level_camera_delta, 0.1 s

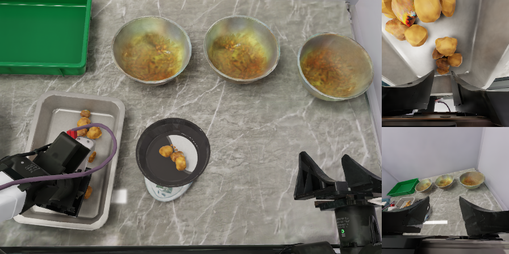R 277 570 177, -4 -4 100, 97 26 5, 82. L -209 830 142, 5 99 15, 96 0 -27, 44. Camera 848, 7 93 37, 100 -8 0

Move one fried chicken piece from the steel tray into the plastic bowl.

R500500500 L500506501500499500495
